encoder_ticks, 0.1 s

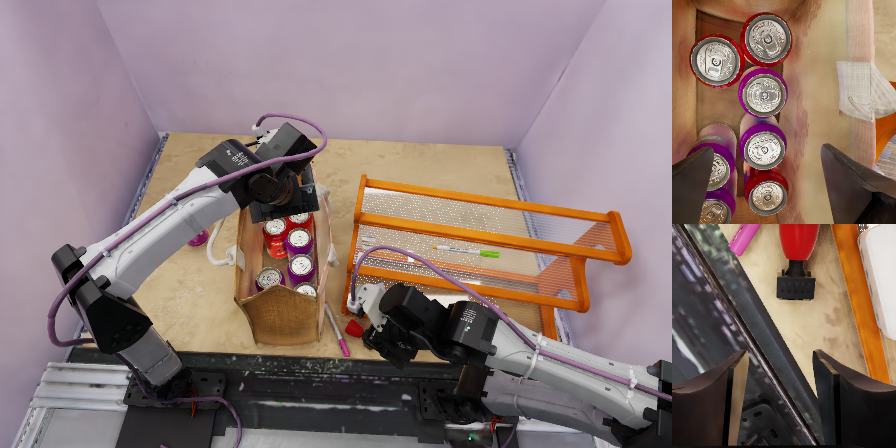R joints 63 51 37 -46 1 0, 92 -131 104, 24 43 -87, 89 -47 2, 45. L joints -42 95 102 -69 -23 -50, 306 82 256, 58 -2 -82, 19 -97 16, 75. Camera -127 -15 860, 55 0 -83, 4 -100 2
2766,2626,2474,1521,2064,2048,45,1565,3127,3213,1268,1791,1475,75

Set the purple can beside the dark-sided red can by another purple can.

2763,2624,2475,1573,2079,2058,45,1548,3098,2991,1486,1767,1454,74
